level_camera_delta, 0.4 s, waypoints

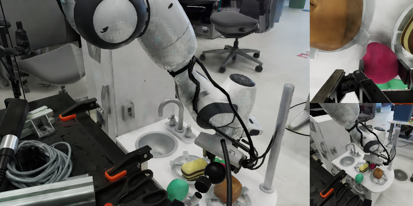R 213 637 697, -4 99 12, -79 -10 61, 54. Camera 663, 0 49 87, 100 0 0

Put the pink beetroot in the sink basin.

R483426496499500499460
